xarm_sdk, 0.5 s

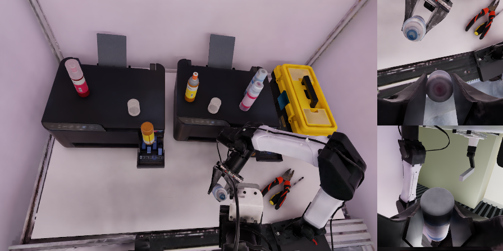R 147 1 154, -62 68 -40, -70 -70 -10, 34. L 54 2 264, 64 -39 -67, -29 -92 26, 34. Camera 36 211 821, 46 -22 -86, -20 -97 15
right.set_servo_cartesian([146.9, 1.4, 154.2, -166.2, 65.6, -32.5])
right.set_gripper_position(326)
left.set_servo_cartesian([54.0, 1.7, 264.3, 159.0, -44.4, -2.5])
left.set_gripper_position(328)

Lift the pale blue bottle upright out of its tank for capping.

right.set_servo_cartesian([132.1, 0.8, 146.8, -194.5, 73.5, -60.0])
right.set_gripper_position(0)
left.set_servo_cartesian([95.0, 34.5, 293.9, 148.2, -41.7, 29.4])
left.set_gripper_position(0)
